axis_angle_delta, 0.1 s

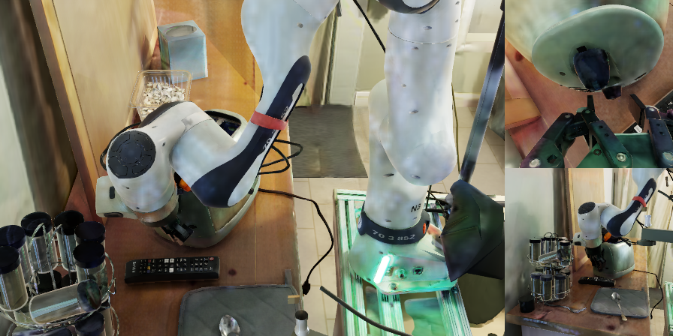R 437 91 69, 2 -51 -86, -80 51 -32, 49. Camera 213 959 874, 6 -80 -60, -100 -7 0

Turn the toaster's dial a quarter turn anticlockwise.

position: -0.2 -0.1 -0.1; rotation: 0.37 -0.91 -0.17 0.1; gripper: 0.8
